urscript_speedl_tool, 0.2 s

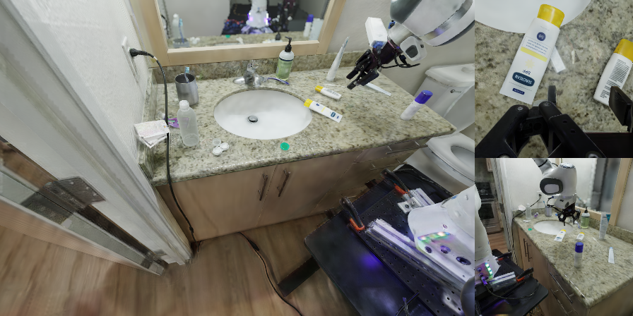R 444 372 686, -33 92 22, 24 -15 96, 58. Camera 495, 2 78 63, 100 -3 0

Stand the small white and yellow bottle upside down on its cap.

speedl(in_tool([-0.048, 0.087, 0.082, -0.06, 0.03, 0.62]), a=5)
rq_move(87)
